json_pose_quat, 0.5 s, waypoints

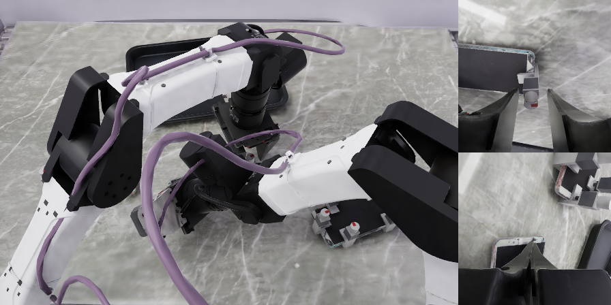R 264 101 27, 21 72 -66, 63 42 66, 0. L 326 -36 63, 17 6 -98, 40 -92 2, 35. Camera -116 2 711, 57 0 -82, 0 -100 0
{"right": {"position": [0.264, 0.101, 0.027], "rotation": [0.047, -0.350, -0.841, -0.410], "gripper": 0.000}, "left": {"position": [0.326, -0.036, 0.063], "rotation": [0.011, -0.975, -0.204, -0.087], "gripper": 0.035}}

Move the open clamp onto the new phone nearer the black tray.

{"right": {"position": [0.261, 0.099, 0.024], "rotation": [0.053, -0.349, -0.844, -0.404]}, "left": {"position": [0.325, -0.036, 0.056], "rotation": [0.018, -0.975, -0.203, -0.085], "gripper": 0.034}}
